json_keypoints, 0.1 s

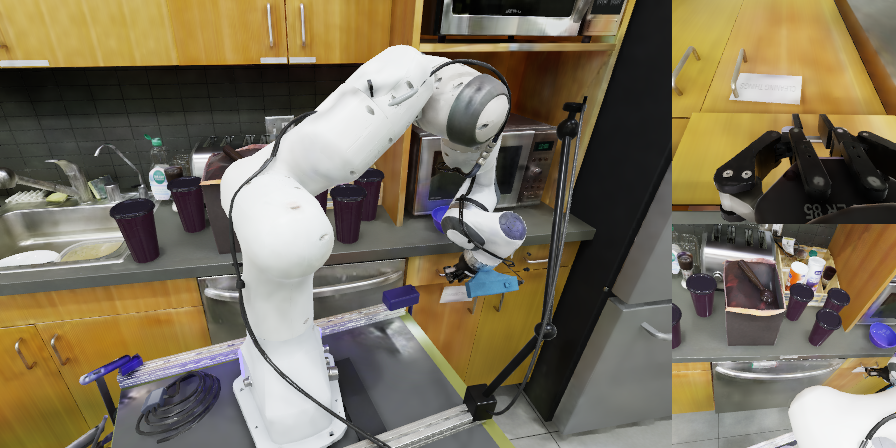R 246 -578 39, 54 -11 -83, 19 98 -1, 25. Camera -459 74 710, 82 -31 -48, -35 -94 0
{"arm": {"points": [181.2, -565.0, 139.0, 242.1, -600.0, 39.2, 250.4, -556.0, 38.9]}}

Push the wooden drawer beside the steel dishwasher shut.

{"arm": {"points": [204.7, -578.0, 132.2, 267.8, -612.6, 33.7, 276.5, -569.3, 34.0]}}
